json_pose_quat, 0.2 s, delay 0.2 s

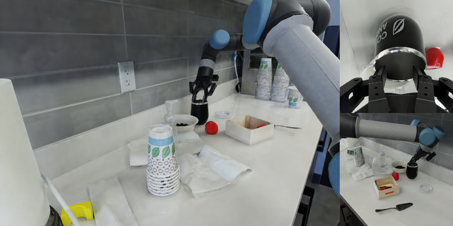R 732 -153 123, -20 51 -84, -93 -36 0, 41. Camera 80 529 368, 75 -58 -31, -62 -78 -4
{"arm": {"position": [0.732, -0.153, 0.123], "rotation": [0.161, -0.789, 0.544, 0.237], "gripper": 0.041}}

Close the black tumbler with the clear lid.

{"arm": {"position": [0.732, -0.153, 0.140], "rotation": [0.145, -0.796, 0.548, 0.213], "gripper": 0.080}}
